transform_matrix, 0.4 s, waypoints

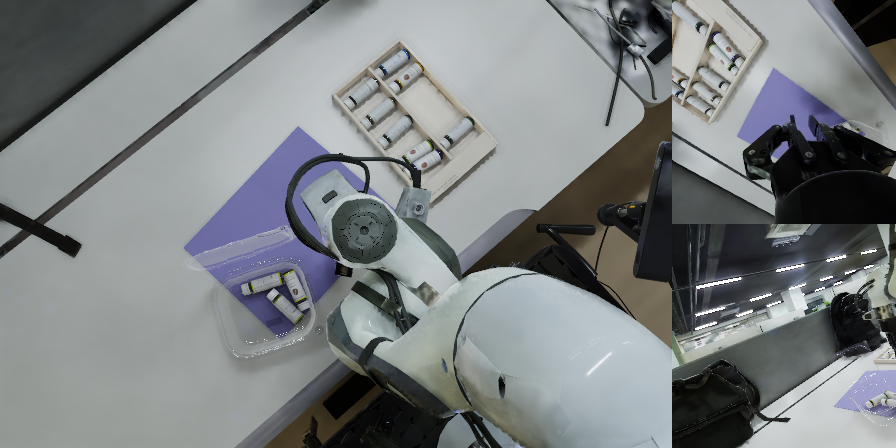R 419 -77 112, 9 -5 -99, -64 76 -10, 26. Camera 361 1 1001, 9 -8 -99, -66 -75 0
matrix: -0.765 -0.637 0.092 0.419 -0.642 0.765 -0.049 -0.077 -0.039 -0.097 -0.995 0.112; gripper: 0.026

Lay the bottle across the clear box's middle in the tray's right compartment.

matrix: -0.991 -0.125 0.052 0.399 -0.134 0.950 -0.283 0.112 -0.014 -0.288 -0.958 0.122
